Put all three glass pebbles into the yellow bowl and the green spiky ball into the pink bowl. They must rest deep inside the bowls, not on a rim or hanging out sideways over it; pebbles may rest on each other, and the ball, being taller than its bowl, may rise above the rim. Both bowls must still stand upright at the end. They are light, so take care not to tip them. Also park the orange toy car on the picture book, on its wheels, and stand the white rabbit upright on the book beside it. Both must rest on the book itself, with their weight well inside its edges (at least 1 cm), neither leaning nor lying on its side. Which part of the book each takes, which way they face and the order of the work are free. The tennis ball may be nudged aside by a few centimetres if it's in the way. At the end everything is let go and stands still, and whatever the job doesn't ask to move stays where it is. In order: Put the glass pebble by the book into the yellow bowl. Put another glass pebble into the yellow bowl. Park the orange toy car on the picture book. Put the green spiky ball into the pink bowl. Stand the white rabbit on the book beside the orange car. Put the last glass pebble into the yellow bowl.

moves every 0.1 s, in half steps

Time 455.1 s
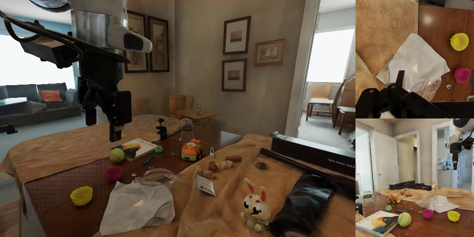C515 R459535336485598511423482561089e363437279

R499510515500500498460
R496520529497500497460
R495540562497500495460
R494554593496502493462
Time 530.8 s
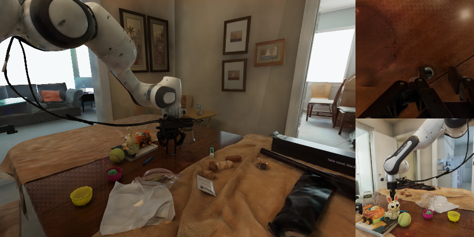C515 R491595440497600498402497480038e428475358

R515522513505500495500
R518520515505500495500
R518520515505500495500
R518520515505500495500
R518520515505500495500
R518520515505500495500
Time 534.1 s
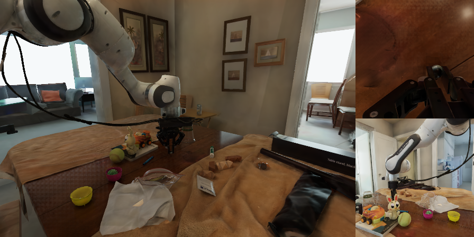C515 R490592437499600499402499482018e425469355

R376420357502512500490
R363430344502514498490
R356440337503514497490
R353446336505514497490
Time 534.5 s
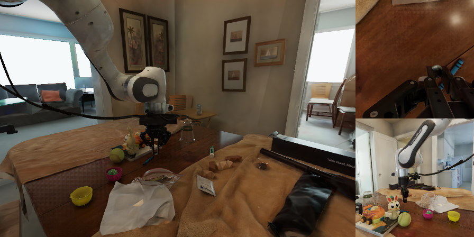C515 R474585418498600497401498486018e416451343

R355452335505514497490
R356454339507516496490
R359458343507516494490
R360462347507516494490
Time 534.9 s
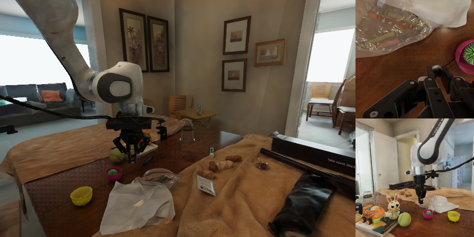C515 R454583395497600496400497491018e403439327

R362468348509516494490
R364472350509514494490
R377482361509514494490
R386488374511514494490
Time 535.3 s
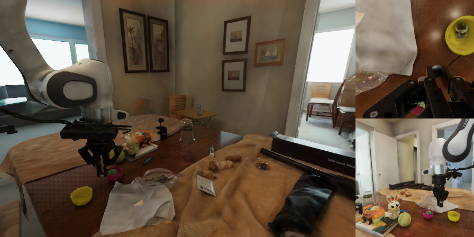C515 R436582372497600495400497496018e390433312

R414504408511512494490
R437518436511512494490
R465518471511510494490
R482518494509508496490
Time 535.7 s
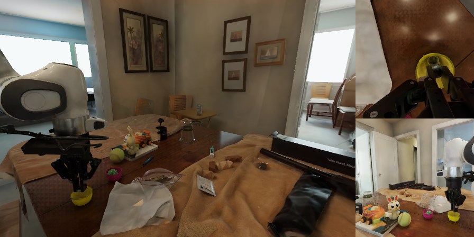C515 R426586360498600497400498499018e383432303

R496506509509506496490
R501500516507506496490
R502496518507506496490
R501496516505506497490
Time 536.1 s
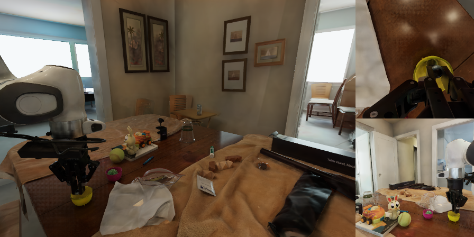C515 R425587360498600498400498499018e383432304

R501496516505506497490
R501496516505506497490
R501496514505504497490
R498498509
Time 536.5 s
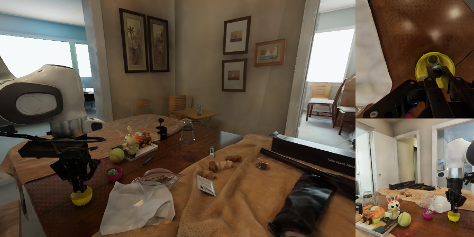C515 R426586362500600500400500501018e383432304

R497500505
hold
hold
hold
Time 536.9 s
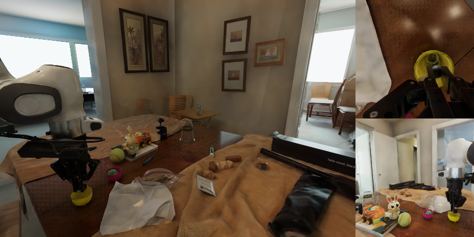C515 R425587362500600500400500502018e383432304

R500508500
R500516500
R498522500
R498524500
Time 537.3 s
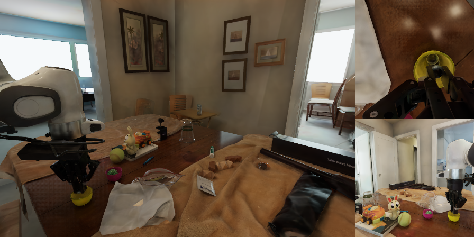C515 R425588362501600501400500502018e385432305

R500522500
R502518500
R502512500498500502514
R504506501498500502507
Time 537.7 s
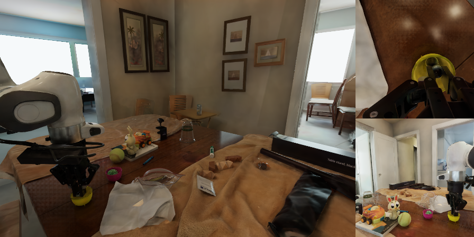C515 R425590362500600501400500502021e387432308

R505502503500500500507
R505500505
R505500505
R505502503
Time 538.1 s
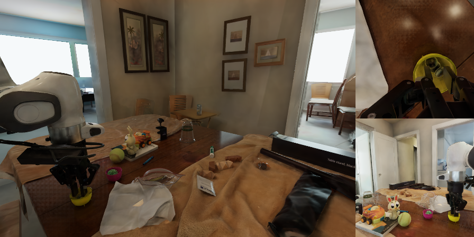C515 R425590362500600501400500502024e387432308

R505502503
R504502501
hold
hold
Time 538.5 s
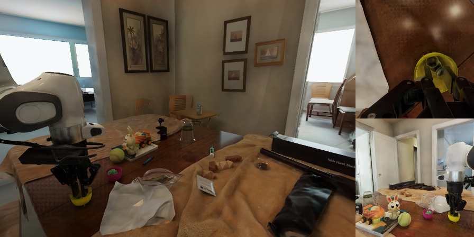C515 R425591362500600501400500502024e387432309

hold
R502480498
R502460498
R502422498498498500540
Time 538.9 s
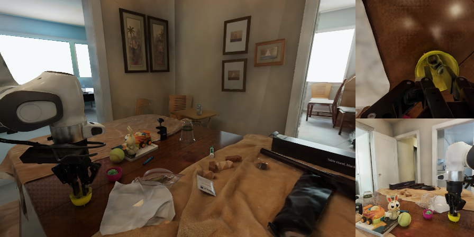C515 R426590363500600501400500502026e386432307

R499386494498498500540
R498368492500498500540
R494364491502498500540
R489390486502498500540
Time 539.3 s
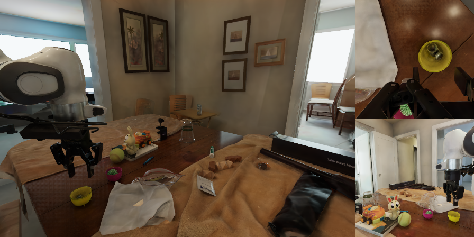C515 R427574364500600500400500502058e375433293

R486416485502498500535
R484448485500498502526
R484472485499498504517
R486486485499498504508
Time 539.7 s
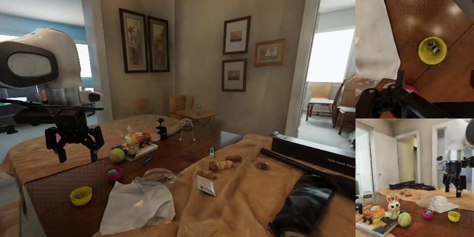C515 R427567364502600501400502502089e368435284

R487492487
R487494487
R487494487
R490494490
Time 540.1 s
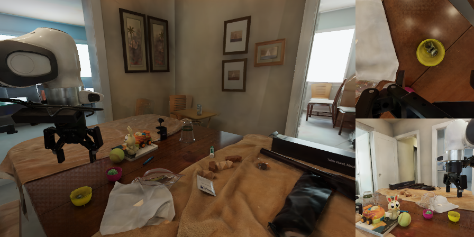C515 R426566363500600500400500502089e367435283

R492494493
R495496495
R495500497
R496502499
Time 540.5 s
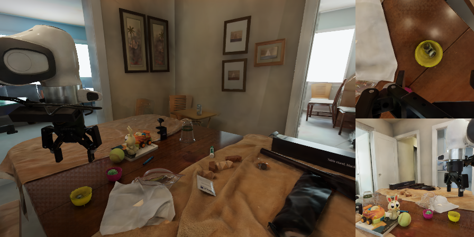C515 R426566362500600500400500501089e366436281

hold
hold
hold
hold
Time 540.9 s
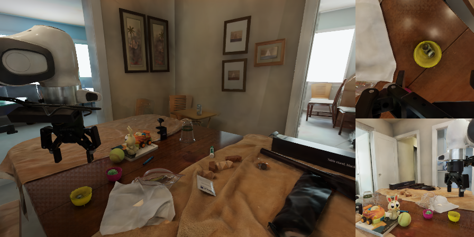C515 R425566362499600500400499501089e366436281

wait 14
R503500503
R503498503
hold
hold
hold
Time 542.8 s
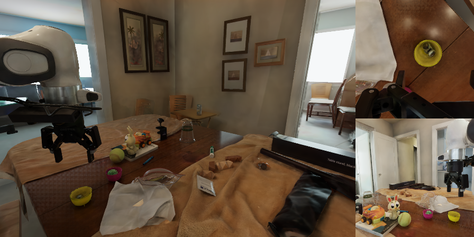C515 R425566362500600501400500501089e367436281

hold
hold
hold
hold
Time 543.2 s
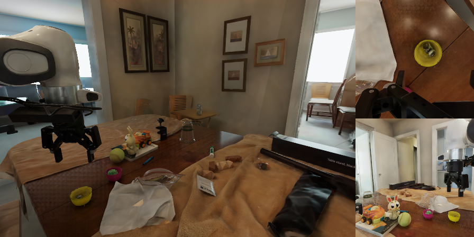C515 R425566362500600501400500501089e367436281

done
